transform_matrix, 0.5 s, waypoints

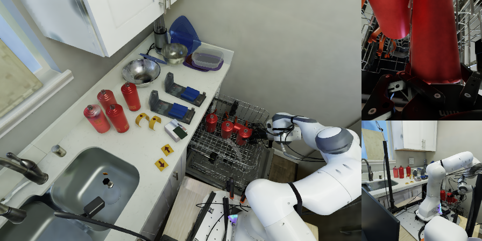R 139 -573 -219, 81 3 -58, -14 98 -14, 88. Camera 249 197 878, 25 -50 -83, -89 -45 0
matrix: -0.565 -0.137 0.814 0.139 -0.196 0.980 0.028 -0.573 -0.801 -0.144 -0.581 -0.219; gripper: 0.088

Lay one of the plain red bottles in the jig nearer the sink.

matrix: -0.578 -0.131 0.806 0.140 -0.191 0.981 0.023 -0.574 -0.794 -0.141 -0.592 -0.218
